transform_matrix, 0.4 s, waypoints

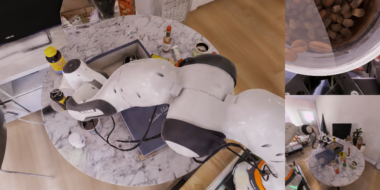R 641 261 33, -12 -2 -99, 98 16 -12, 42. Camera 240 320 884, 35 -28 -89, -65 -76 -1
matrix: -0.166 0.979 -0.116 0.641 0.986 0.165 -0.020 0.261 0.000 -0.118 -0.993 0.033; gripper: 0.042

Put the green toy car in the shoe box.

matrix: -0.169 0.978 -0.120 0.635 0.985 0.170 -0.002 0.263 0.019 -0.119 -0.993 0.019
